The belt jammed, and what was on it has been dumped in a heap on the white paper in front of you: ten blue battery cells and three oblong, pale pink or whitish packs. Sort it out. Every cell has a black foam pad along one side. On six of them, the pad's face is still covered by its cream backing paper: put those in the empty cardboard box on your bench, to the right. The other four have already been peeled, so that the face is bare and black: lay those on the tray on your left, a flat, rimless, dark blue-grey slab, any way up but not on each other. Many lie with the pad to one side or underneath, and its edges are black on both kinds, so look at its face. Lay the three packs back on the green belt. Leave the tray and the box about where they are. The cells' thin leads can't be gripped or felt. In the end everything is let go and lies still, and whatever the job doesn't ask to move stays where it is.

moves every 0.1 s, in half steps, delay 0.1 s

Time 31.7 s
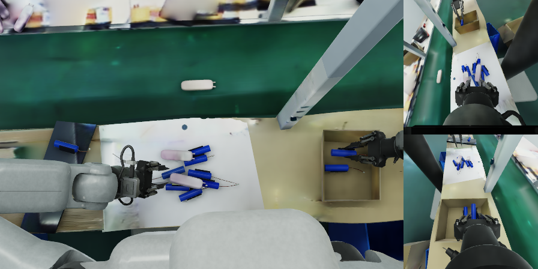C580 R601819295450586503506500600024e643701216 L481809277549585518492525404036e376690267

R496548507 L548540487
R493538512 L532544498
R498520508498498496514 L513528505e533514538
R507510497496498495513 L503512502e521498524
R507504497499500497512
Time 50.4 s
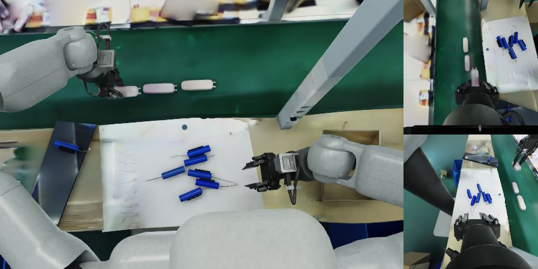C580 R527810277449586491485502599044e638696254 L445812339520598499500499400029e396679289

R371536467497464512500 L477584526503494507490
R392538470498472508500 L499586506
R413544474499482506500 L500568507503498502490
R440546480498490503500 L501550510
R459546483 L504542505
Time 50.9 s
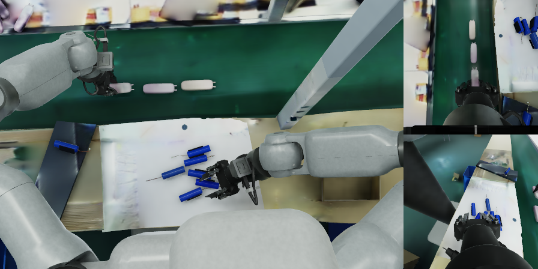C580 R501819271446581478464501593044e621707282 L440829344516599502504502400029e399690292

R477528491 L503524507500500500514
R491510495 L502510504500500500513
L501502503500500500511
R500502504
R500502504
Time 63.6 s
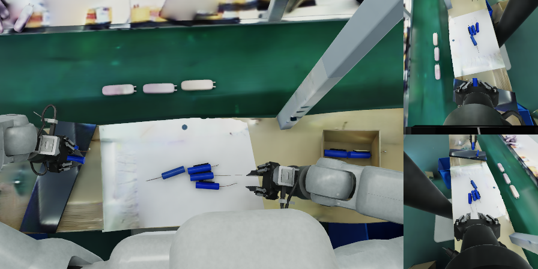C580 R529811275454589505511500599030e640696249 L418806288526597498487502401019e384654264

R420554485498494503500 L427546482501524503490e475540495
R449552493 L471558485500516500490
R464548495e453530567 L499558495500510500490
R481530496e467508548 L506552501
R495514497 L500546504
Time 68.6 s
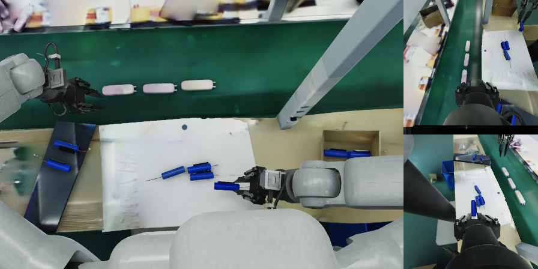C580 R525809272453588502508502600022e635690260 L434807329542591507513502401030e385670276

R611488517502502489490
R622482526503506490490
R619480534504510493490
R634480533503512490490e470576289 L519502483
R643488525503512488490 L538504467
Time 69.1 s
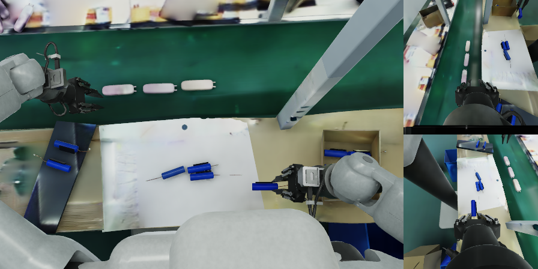C580 R552805273461592500503502600022e642701214 L434807329541591507514502401030e385669276

R638490515500506488490 L570504442499500502500
R639490513500504488490 L587504428
R641490514501504487490 L605504414497502501500
R640490511499504486490 L605504414497500501500
R640490511499504486490 L609504411497500501500e507522516
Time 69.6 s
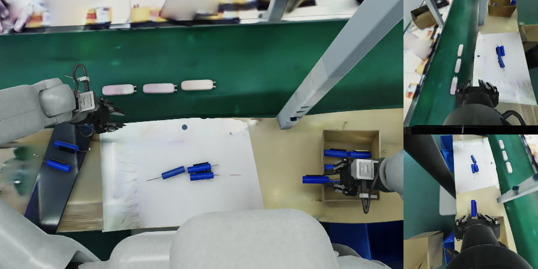C580 R585801276470595501505501600022e636704191 L451810315538592509516503401030e387669277

R642488512501504487490 L608506408e508532521
R620516502500504488490e501472494 L612504411497500501500
R603544492499504490490e507466504 L608506408
R561576483497500493490 L607504410497502501500
R532594489 L601506413
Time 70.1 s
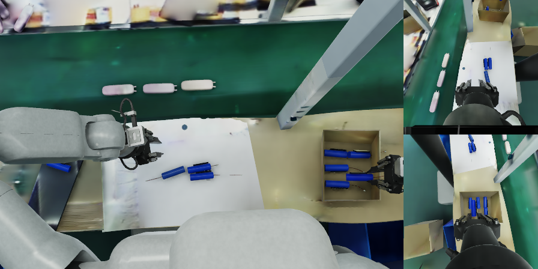C580 R612805277479598502506499600022e635701188 L476812295535593509518503402030e392676285

R511584493 L583522440
R512566500 L560540461498502499500
R512550512 L536546487
R512542512 L526544499
R508522510498500499514 L513526505e526516515
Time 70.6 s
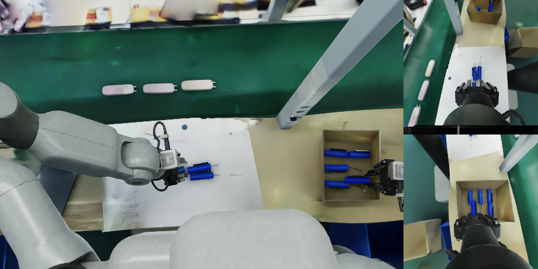C580 R616822277479598501506500600022e639700196 L492820284535593508517502402030e403689295

R506508501498500499513 L505508503e514500508
R503500502500500500511
R504502500
R506502501 L501498503
R504502500 L501498503
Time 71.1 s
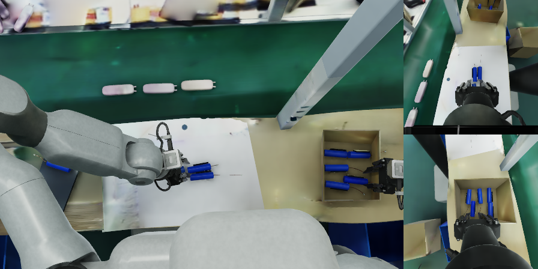C580 R616824277479598501506501600033e640699199 L493822285535593508517502402030e406691297

R502500501
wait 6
L502504501
L503508502
L503512502
L503512502
L503512502e519500511
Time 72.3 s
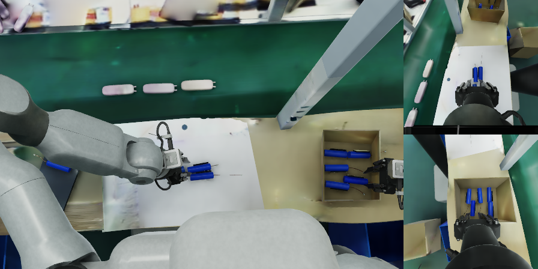C580 R616824277479598501506501600033e640699199 L493823285535593508518502402030e407691297

L505512503e521500512
L502512504499502502500
L503512502
L505512496
L506512494
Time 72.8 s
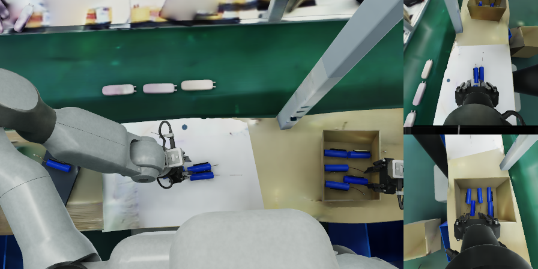C580 R616824277479598501506501600034e640699199 L494826286535593508517502401030e410692299

L504508498
L505508499
L507510500
L508512498
L505508499e518502509
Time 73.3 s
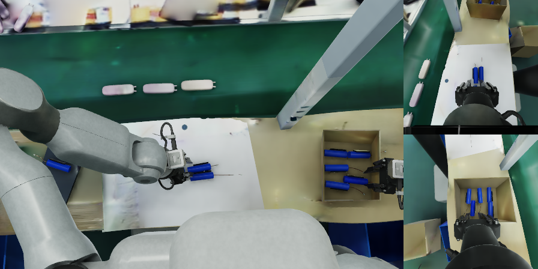C580 R616824278479598501506501600034e640699199 L495828285535594507517502401030e411694299

L504504498e515498506
hold
hold
hold
hold
R502472501 L500500500500500500470
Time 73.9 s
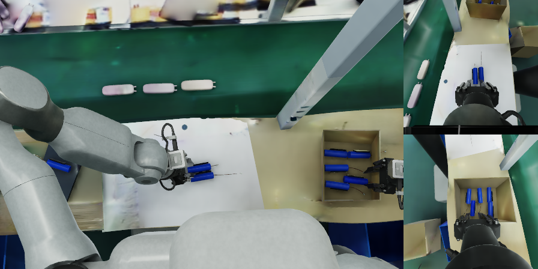C580 R616824278479598501506501600034e639700198 L496829285535593507517501401030e413694300

R504442500 L500500500500500500470
R502404501500500500500 L500500500500500500480
R499380497498498499500 L500500500500500500480
R458384496487490499500 L500500500500500500480
R421398488475482499500 Le511494504
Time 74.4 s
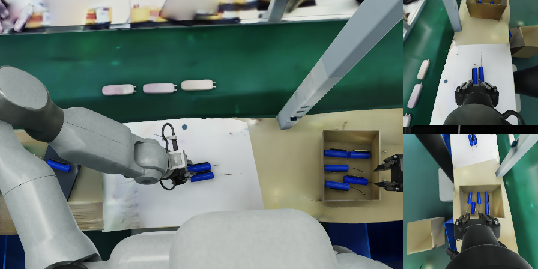C580 R616805276480598496505505600034e638699194 L496829285535593507517501401021e412693300

R385422490468474502500e537466613 L496472500e498472499
R373442494467472501500e538460646 L491442499
R363476495478480506500 L474414496
R358498504493490512500 L457402493
R365528508510504518500 L453420493
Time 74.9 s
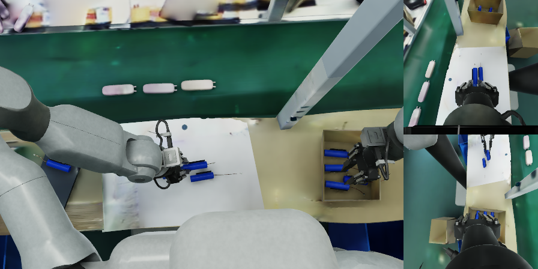C580 R587790276479594473491526596034e643694216 L491817286535593508517502401021e408684297

R370546515523514521500 L462444494
R380552505522520522500 L481472493
R387552502522520522500 L495490497
R415542498516514516500 L500498496
R435530487510508511500
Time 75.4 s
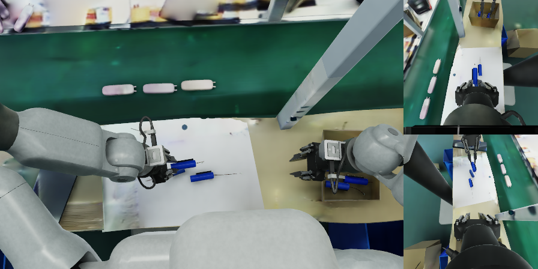C580 R558801283460592498503504600034e644693221 L485808285535593508517502401021e400672291

R466514491504504505500
R484504484
R497500493
R499500495
R499500495
R499500495
R498500496
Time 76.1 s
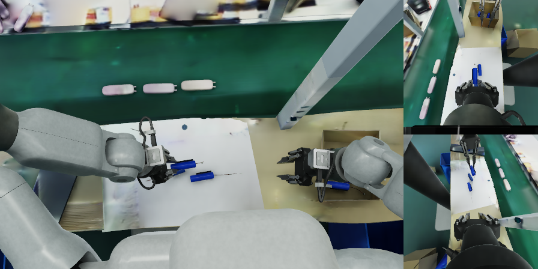C580 R552804282457590502506500600034e644693223 L485807285535593507517501401021e400672290

hold
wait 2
L472500497502504501490
L445500495502508501490
L406500490499510502490
L384498491499514502490
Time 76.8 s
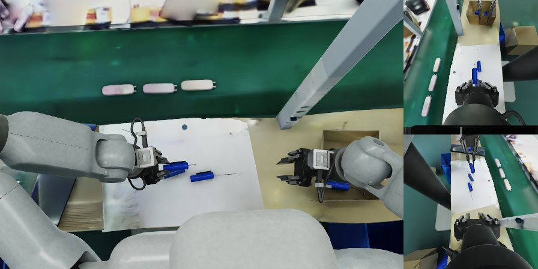C580 R552804282457590502506501600034e644693224 L478807284536593506512502401021e396669286

L365500492501514503490e431460412
L361500494501514503490e434466407
R475506499501500503507 L362502492501512503490
R449510500504498505507 L362500497502514501490
R413516494505496508505 L357500494501514503490
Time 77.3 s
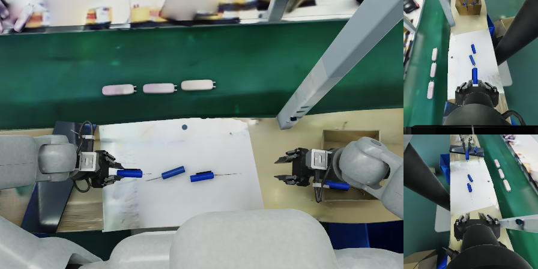C580 R549804282456590503507500600037e644693228 L446806280536593500496502400021e382659266

R390522493506496510500 L353502496501514503490e473480435
R375526486506492510500 L351504500501516503490e473492440
R371528486506492510500 L344506507502514504490
R366526483506492510500 L348502505502514504490
R367528486506492510500 L355500497501514503490
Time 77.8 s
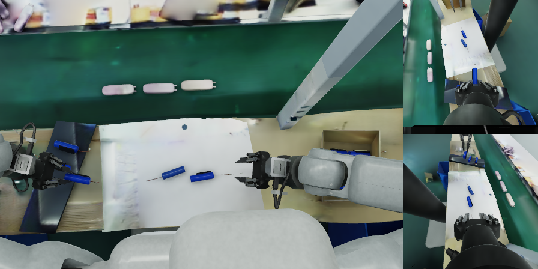C580 R522810283449585509506494600040e637698257 L412807278536593495480502402021e377656253

R367528488506492510500e412564632 L390520490501514503490e477528472
R371526490506494510500e404566615 L418542489502514504490e469548474
R392532494507494509500 L472554488502510501490
R414540495503494507500 L501558494
R443544501 L509552501
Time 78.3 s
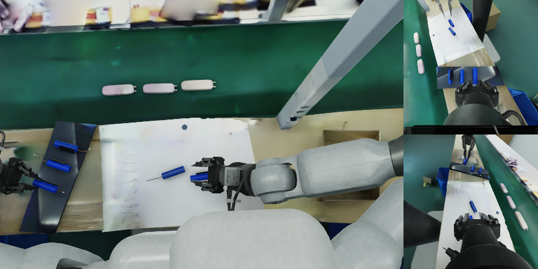C580 R494817282442581511503489599040e618713283 L392815274534594491468502405021e372663248

R458540508 L499544502
R479524508e468510523 L493524508502500501514
R491508507e484498516 L497508505500500500513e493514491
R499500506 L499502506500500500511e496506491
R499498509 L497500505
